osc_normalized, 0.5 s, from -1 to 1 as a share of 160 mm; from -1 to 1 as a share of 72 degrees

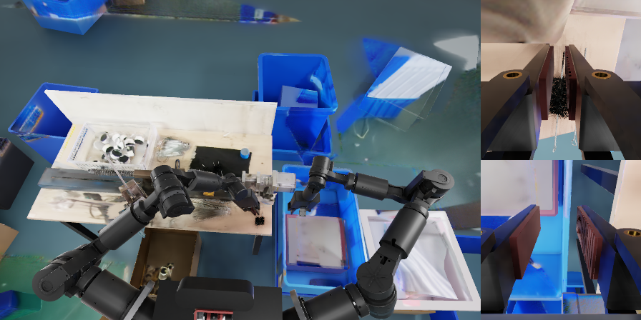R 395 -289 134, 11 0 -99, 0 100 0, 32. L 424 -113 25, 2 -36 -93, 6 -93 36, 10. Camera -89 -45 1320, 53 2 -85, 6 -100 2

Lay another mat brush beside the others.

[0.000, 0.000, 0.000, 0.000, 0.000, 0.000, 0.26, -0.016, 0.282, 0.467, 0.006, -0.003, -0.002, 0.58]
